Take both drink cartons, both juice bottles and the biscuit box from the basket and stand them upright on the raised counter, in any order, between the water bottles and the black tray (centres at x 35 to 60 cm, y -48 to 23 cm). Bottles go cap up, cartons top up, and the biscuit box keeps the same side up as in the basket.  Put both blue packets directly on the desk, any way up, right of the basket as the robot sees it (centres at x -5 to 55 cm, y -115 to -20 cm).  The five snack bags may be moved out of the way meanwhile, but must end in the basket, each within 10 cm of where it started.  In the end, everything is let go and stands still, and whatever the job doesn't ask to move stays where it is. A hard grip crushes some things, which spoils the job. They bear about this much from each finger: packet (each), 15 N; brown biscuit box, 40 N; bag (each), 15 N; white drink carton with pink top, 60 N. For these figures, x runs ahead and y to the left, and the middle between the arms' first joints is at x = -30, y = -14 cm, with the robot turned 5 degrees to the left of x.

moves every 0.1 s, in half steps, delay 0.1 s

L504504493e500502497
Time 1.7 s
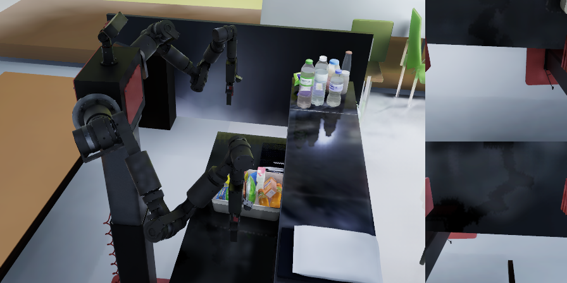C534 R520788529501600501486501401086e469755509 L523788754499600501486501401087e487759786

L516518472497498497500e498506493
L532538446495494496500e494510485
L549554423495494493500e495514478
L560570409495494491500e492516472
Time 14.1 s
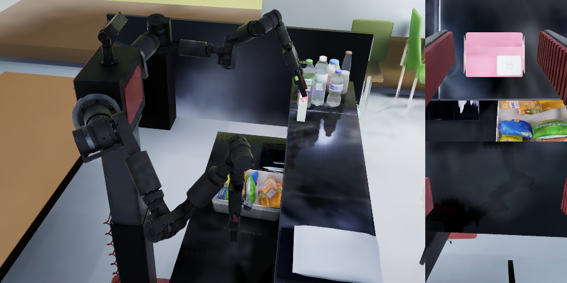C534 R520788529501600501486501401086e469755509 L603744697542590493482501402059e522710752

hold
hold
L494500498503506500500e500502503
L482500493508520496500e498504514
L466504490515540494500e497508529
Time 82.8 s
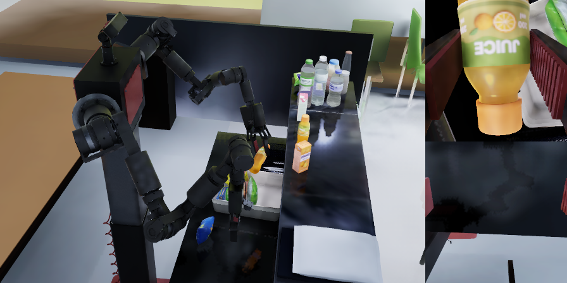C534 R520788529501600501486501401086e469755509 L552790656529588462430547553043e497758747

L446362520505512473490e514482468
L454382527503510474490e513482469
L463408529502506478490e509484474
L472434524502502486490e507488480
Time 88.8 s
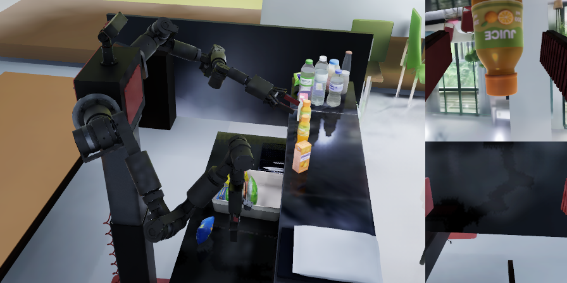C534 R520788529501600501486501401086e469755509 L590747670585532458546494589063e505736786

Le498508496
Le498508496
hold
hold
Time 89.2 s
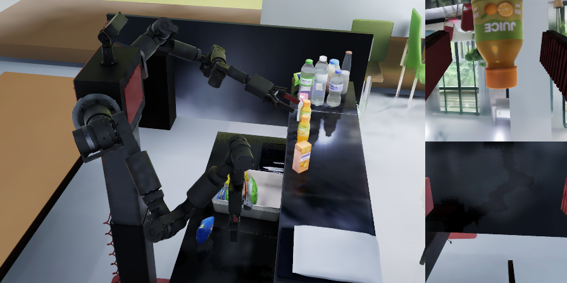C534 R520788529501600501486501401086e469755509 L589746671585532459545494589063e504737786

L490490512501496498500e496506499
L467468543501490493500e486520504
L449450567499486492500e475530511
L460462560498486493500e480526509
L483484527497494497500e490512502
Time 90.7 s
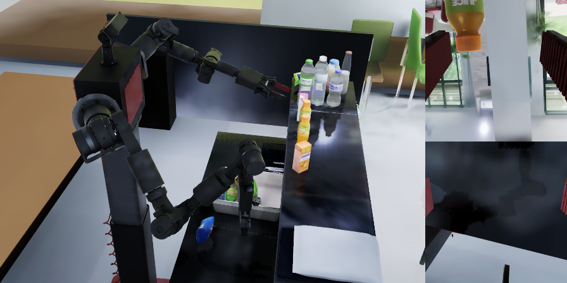C534 R532799556500599516518516403086e473757522 L582738682590527466537492593063e501741787

R555566708525442495500e525500591
R543568729523438491500e526496600
R527568739520436488500e523488603
R509568739516434484500e521482606
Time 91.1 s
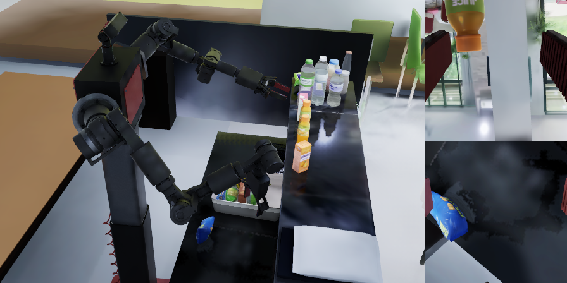C534 R541812597496595529556526422086e477756539 L582738682590527466537492593063e501741787

R491566729511434481500e516476605
R479562709507438480500e510472600
R471558684504440477500e508468593
R470552655499446476500e503468583
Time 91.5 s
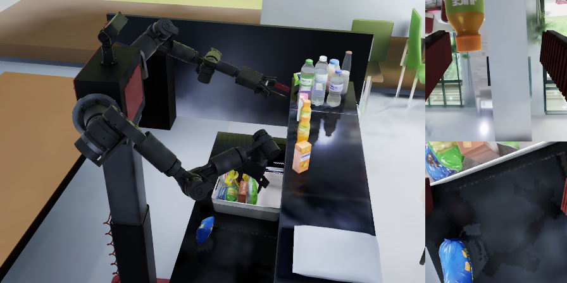C534 R538826641497594533589518459086e480751558 L582738682590527466537492593063e501741787

R473544623496452476500e501468571
R477534596495460478500e498474558
R486524567497472482500e497480541
R493514536498484490500e499488523
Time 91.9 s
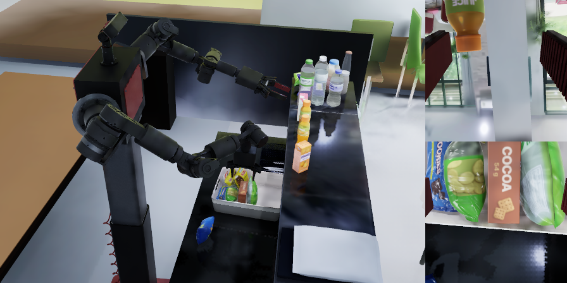C534 R533834662502595531599502487086e480746571 L582738682590527466537492593063e501741787

R497506513500494497500e499494510
R499500504
hold
hold
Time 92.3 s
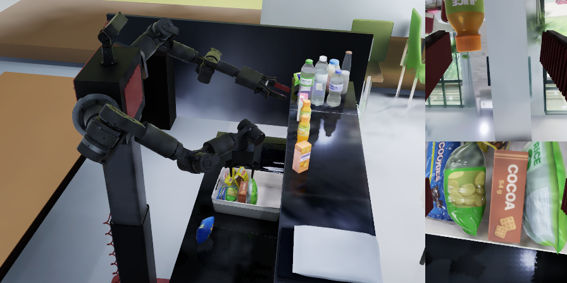C534 R534834663503595531599500489086e480746573 L582738682590527466537492593063e501741787

hold
R497508500500504500495
R493514499500508500495
R491516498500508500495
R491516498500508500493
R494520498498506499493
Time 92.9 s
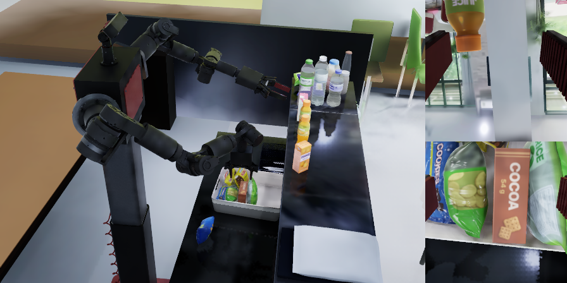C534 R533837663505595531599501483081e479747572 L582738682590527466537492593063e501741787

R497524497498502499493
R498524499500500500493
R500524497500500500493
R498526496500500500493
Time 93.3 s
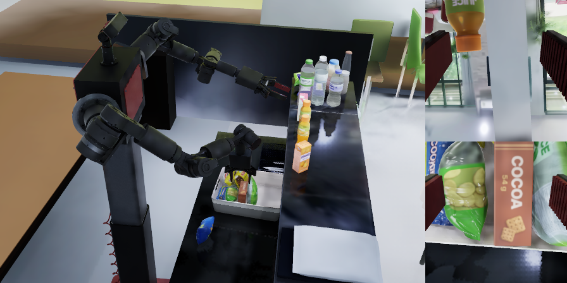C534 R533842662506595530598500482068e478749572 L582738682590527466537492593063e501741787

R498526496500500500493
R505516497500500500493e507490501
R514506499500500500493e513482503
R518502497500500500493
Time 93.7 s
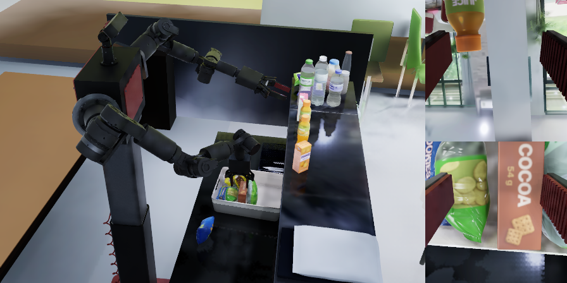C534 R533846662505595530599500483060e478748572 L582738682590527466537492593063e501741787

R518500497500500500495
R510510498
R502516501
R496520502
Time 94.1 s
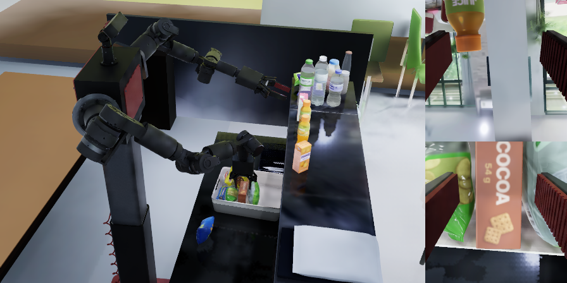C534 R536848661505595530598500483055e479746574 L582738682590527466537492593063e501741787

R494520501
R497518500500500500495
R503518500500500500495
R504518498500500500493
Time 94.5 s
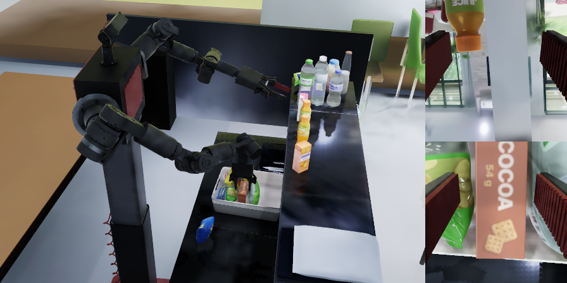C534 R535852661506595530599500483051e478746575 L582738682590527466537492593063e501741787

R503516500502500501493
R502508501502500501493
R500502500499502502493
R499500502500500500493
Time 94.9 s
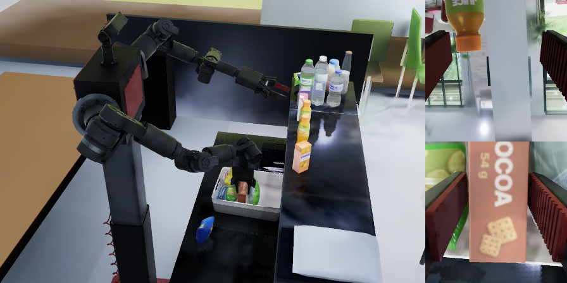C534 R536854661505595530598500483041e478746576 L582738682590527466537492593063e501741787

R500500503500500500493
R500500500500500500493
R500500500500500500493
R500500500500500500493
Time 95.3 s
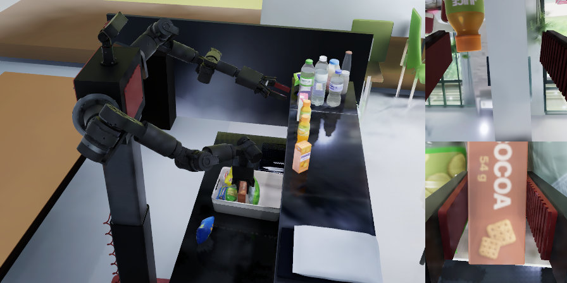C534 R536854661505595530598500483032e478746577 L582738682590527466537492593063e501741787

R500498503500500500493
R500500500500500500493
R498502499500500500495
R498502499500500500495
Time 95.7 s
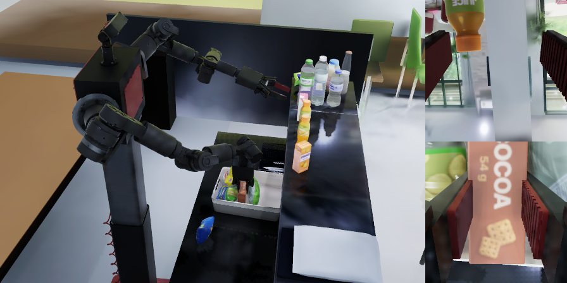C534 R536854661505595530598500483029e478746577 L582738682590527466537492593063e501741787

R500486500500500500506
R500476500
R500484500
R500482500
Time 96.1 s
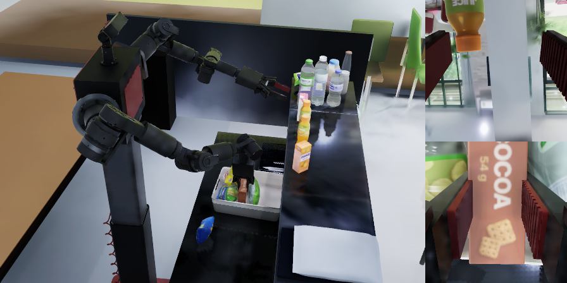C534 R536850662506595531598500483029e479746575 L582738682590527466537492593063e501741787

R500476500e511494483
R500484500e510492488
R501482498
R500474500
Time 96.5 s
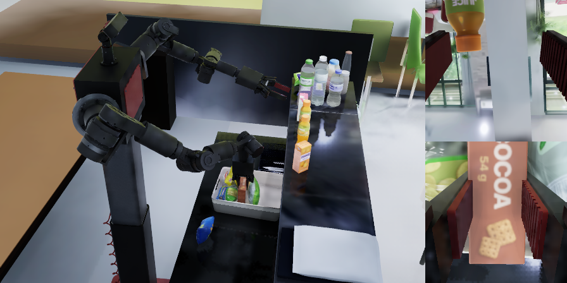C534 R535847661505595530598500482029e480745573 L582738682590527466537492593063e501741787

R500482500
R500482500
R500476500
R500482500
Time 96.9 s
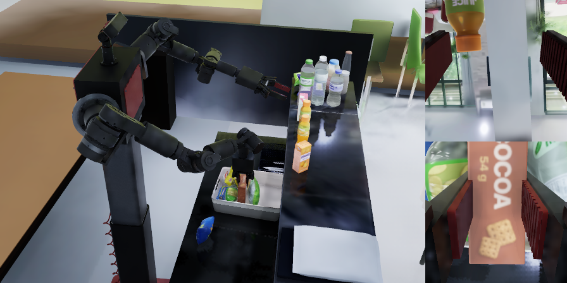C534 R535842662505595530598500482029e481745572 L582738682590527466537492593063e501741787

R500482500
R500476500
R500484500
R500482500
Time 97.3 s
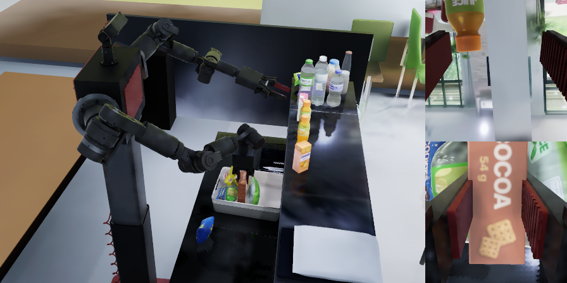C534 R536838662505595531598500483029e482744570 L582738682590527466537492593063e501741787

R497474500
R500482500
R500494500
hold
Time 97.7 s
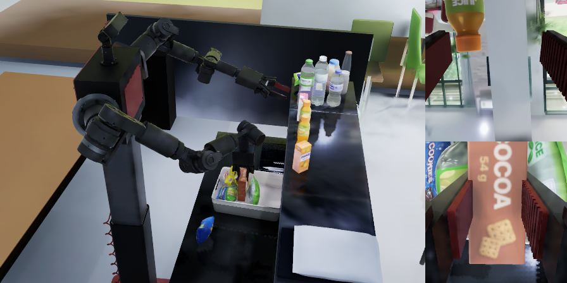C534 R535835662505595530598500483029e483743570 L582738682590527466537492593063e501741787

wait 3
R501488498502502501500e504496498
R506454492502504507500e515484492
R510406485504506514500e528464485
R510356479507510516500e540448474
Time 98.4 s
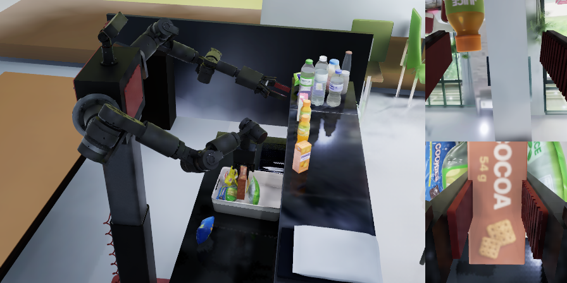C534 R535826660500595532598506480029e486739567 L582738682590527466537492593063e501741787

R502320470509508518500e545436465
R489292460507502519500e548422462
R477274444507498519500e546412460
R461270431506494515500e539410457
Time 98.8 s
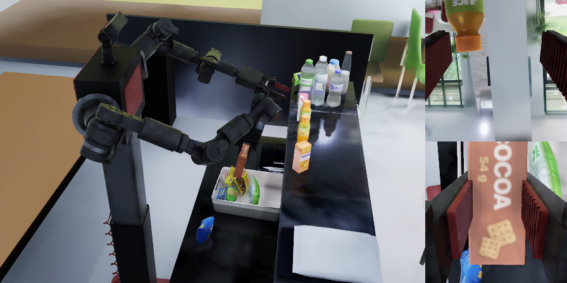C534 R532784652487592537595523477029e494725560 L582738682590527466537492593063e501741787

R450284419502492510500e532412456
R445310413501488506500e525418458
R448344415499488504500e517428464
R458386428496490502500e510444472
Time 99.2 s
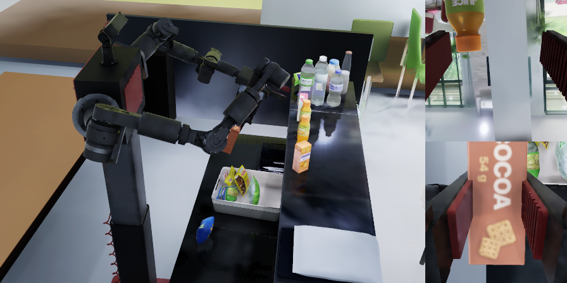C534 R519742633477591535594529485029e500709553 L582738682590527466537492593063e501741787

R476432457498494499500e506466484
R491474482e502490491
R498496496
hold
